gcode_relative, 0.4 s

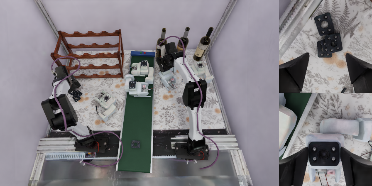R 529 -136 116, 50 22 -84, 49 -87 7, 63. L 319 493 91, 39 40 -83, 71 -70 0, 74. Camera -166 -5 987, 48 4 -88, 7 -100 0

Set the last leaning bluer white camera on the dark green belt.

T1 G91 G1 X-32.2 Y-5.7 Z94.1 A0.7 B-1.6 C1.0 S21.5
